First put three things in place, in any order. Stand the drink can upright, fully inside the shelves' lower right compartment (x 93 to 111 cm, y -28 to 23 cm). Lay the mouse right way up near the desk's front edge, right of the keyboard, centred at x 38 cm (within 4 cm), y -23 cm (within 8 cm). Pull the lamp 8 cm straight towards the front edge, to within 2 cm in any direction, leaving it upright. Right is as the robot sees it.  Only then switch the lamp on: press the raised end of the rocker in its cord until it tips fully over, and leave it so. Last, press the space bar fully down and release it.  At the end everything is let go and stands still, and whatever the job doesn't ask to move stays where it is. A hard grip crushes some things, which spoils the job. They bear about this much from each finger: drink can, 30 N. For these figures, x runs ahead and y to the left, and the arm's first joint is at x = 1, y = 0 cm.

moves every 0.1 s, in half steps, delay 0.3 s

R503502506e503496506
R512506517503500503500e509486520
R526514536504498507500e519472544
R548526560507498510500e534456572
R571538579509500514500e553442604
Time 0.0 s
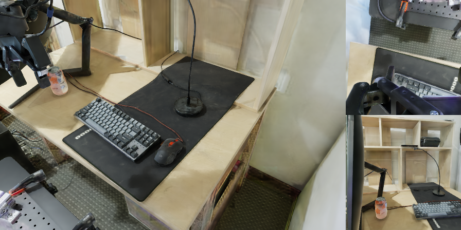C541 R425576356516596477413525543088e363495266

R593550596509502520500e573432635
R616566607512504522500e596430660
R638584611513506524500e620436675
R657604605515508522500e643450683
R671622593513510521500e661470684
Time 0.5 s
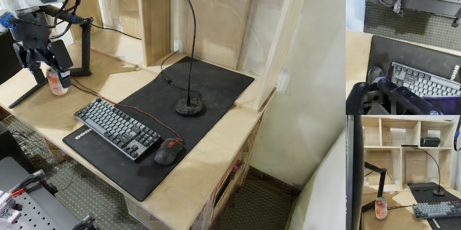C541 R436583367512598484412518544088e370490278

R684640578514512517500e674492677
R688654559514512514500e682516663
R687662537513514510500e685536646
R680666516510514507500e676554626
R665660499510512504500e664566606
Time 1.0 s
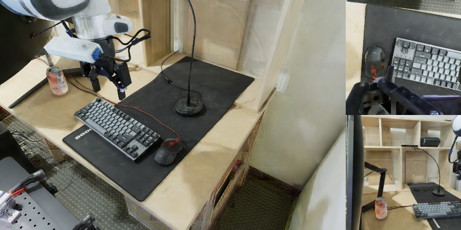C541 R465604381502600493414505550088e393484305

R645650488509512503500e648570582
R621630484508510500500e624568562
R597602486507508498500e597560544
R569566495504504499500e566544530
R544532504e537526516
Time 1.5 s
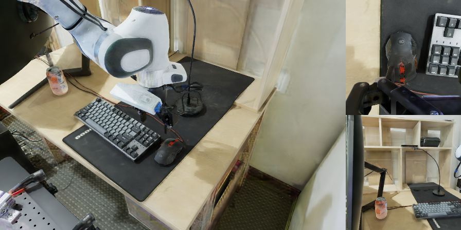C541 R493633377499600498419501558088e419492323

R528508511
R519496512
R516492510
R511494508
R511496508
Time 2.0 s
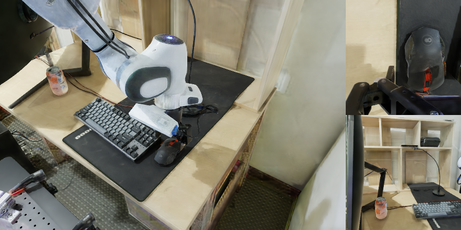C541 R500643375499600498420500560088e429498327

R509496506
R507498504
R504500501
hold
R501504499
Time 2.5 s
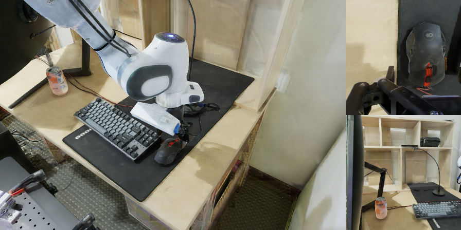C541 R501642376500600500420500559088e429498327

hold
hold
hold
hold
hold
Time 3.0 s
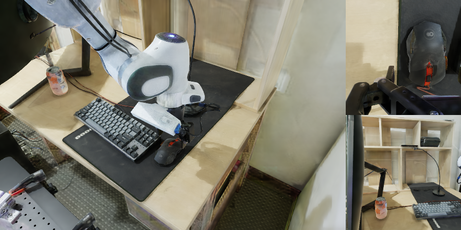C541 R501642376500600500420500559088e429498327

hold
R496514501500496500500
R490530502500492500500
R486544503500490500500
R485550504500490500500
R485546504500492500500
R486530503500494500500
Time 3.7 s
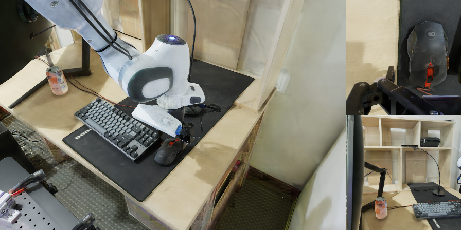C541 R501644376500600500418500557088e430499328

R490522502
R492516503
R492514503
R492516503500496500500
R492518503
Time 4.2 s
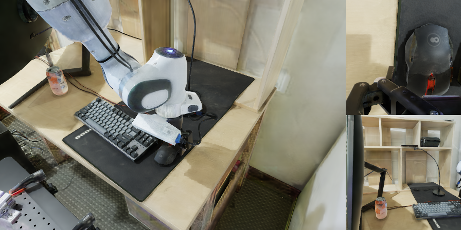C541 R500651376500600500416500555088e434502330

R492520503
R494516503
R494510503
R496504504
R496500504
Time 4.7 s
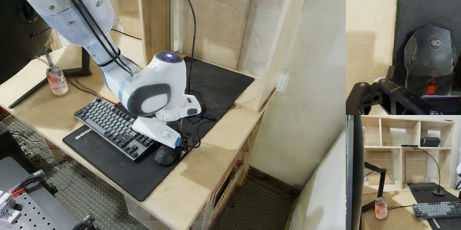C541 R500654376500600500416500554088e435504331

R496498504
R496498504
R497498503
hold
hold
hold
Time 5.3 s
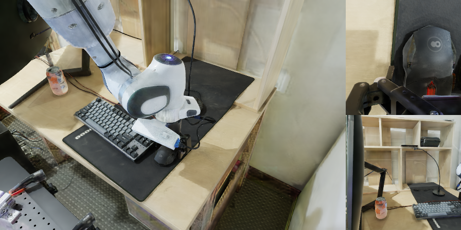C541 R499655377499600500416499554088e435504332

hold
R500498497499500499460
R499498499500500500460
R499498499500500500460
R499498499500500500460
R499498499500500500460
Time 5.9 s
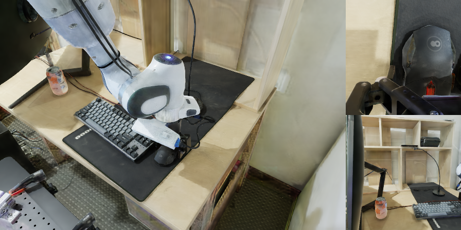C541 R499655377500600500415500553075e435504332

R497498500500500500460
R497498500500500500460
R499498499500500500460
hold
hold
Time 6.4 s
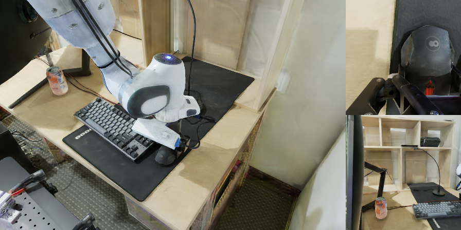C541 R499655377500600500415500553062e435504331

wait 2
R490486485
R483474469
R471466444
R459462424
R464466434
R458474429
R454482424
R456488427
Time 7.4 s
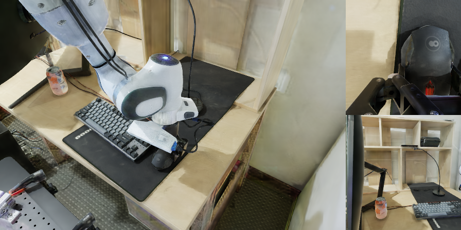C541 R496652369499600500416500554062e432500327

R455496423
R458500423
R462508433
R469514443
R480516461
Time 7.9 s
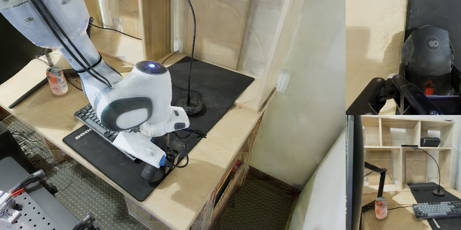C541 R489651356499600499415500553062e428496322

R485518475
R494512486
R498508493
R501506496
R503504497
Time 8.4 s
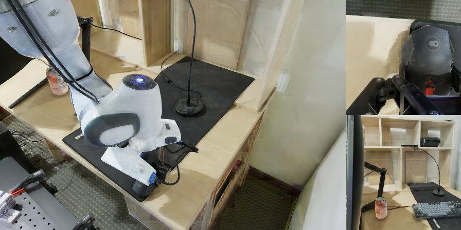C541 R484654348500600499415500553062e428495320

R503504497
R503504497
R503504497500500500527
R501504496500500500527
R503504497500502500527
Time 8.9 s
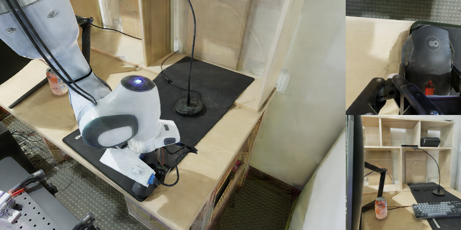C541 R484654348500600500415500553062e428495320

R501502499500502500520
R500502500500500500510
hold
hold
hold
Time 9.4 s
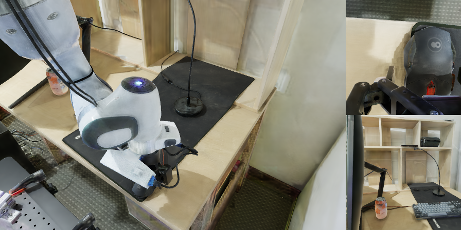C541 R484655348500600500415500553088e428495320

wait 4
R500482503
R501462504
R504446504
R503430503
R499422501
R494416500
R491434497
R490454496
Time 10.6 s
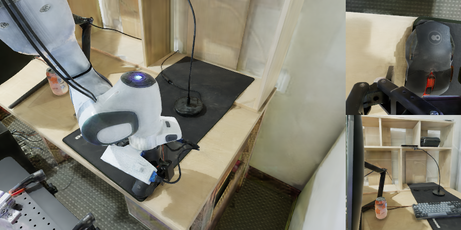C541 R486649349501600501415501553088e425493318

R487474493
R483486492
R483490492
R486490492
R490488493
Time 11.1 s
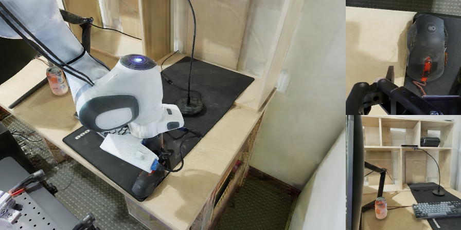C541 R487642350502600501415501552088e419489315

R493488496
R497492497
R497496500
hold
hold
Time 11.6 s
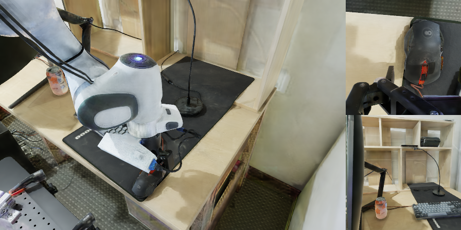C541 R485641349500600500415500552088e417489315

R501504501
R503504500
R503504500
R503504500
R503504500
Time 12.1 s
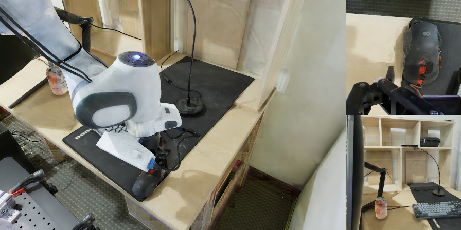C541 R485641349500600500415500553088e417489315

R503504500
R503504500
R517502517501502496500e510506507
R552500561507506484500e526514522
R600494630517510471500e546530547
R639490707529512459500e571550577
R613498674522510469500e565546568
R617500713532512467500e574562588
R614494750542514463500e574578602
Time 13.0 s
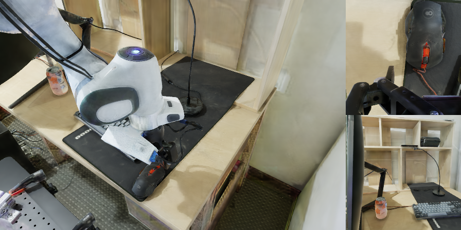C541 R494638362511599507418505557088e419491319

R594496699535510470500e559566582
R574492725541510472500e554578594
R560486728546510475500e547584595
R549478726549510475500e538584593
R531486681539506482500e530572576
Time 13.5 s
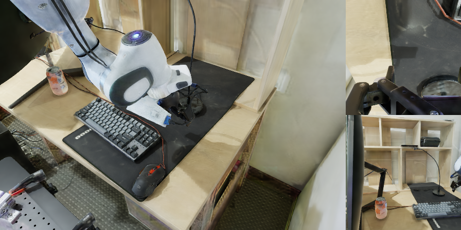C541 R509634401531591526424507565088e427500332

R522498613524504490500e525552549
R522502558514502494500
R526500522507502496500
R523496511507502496500
R517496508506502497500
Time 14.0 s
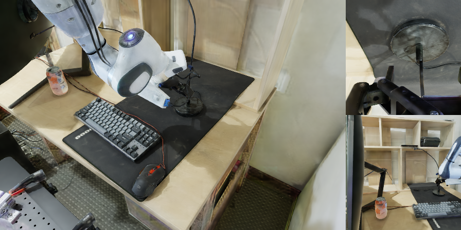C541 R512632430541581543427501568088e431509344

R514498508506502497500
R510500510
R506502508
R503502506
hold
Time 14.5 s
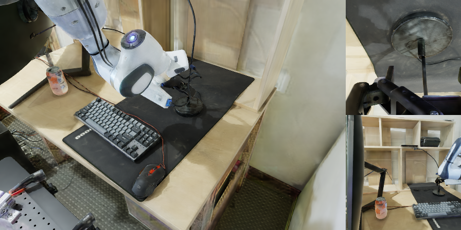C541 R515631431542579544428500569088e432510345

hold
hold
hold
hold
R501518504500500500485
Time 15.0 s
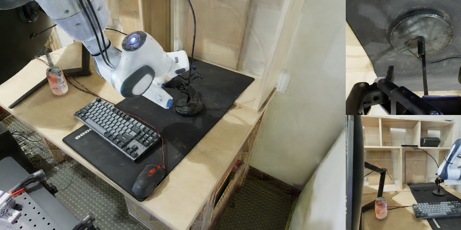C541 R515631432543579545428500569088e433511345

R503536508500498500485
R510554515500498500469
R516562521500498500480
R519560524500500500482
R519546524500500500491
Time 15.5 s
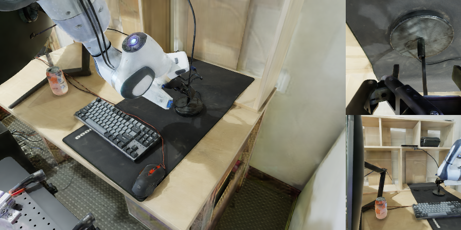C541 R515634432542579545427500569073e434513346

R517536522
R516526521
R513522518
R512520517
R510520515
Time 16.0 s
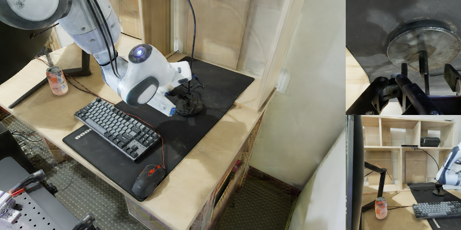C541 R517643435542579544428500569055e438520350

R507518515
R507520515
R506514514
R503510511
R500506508
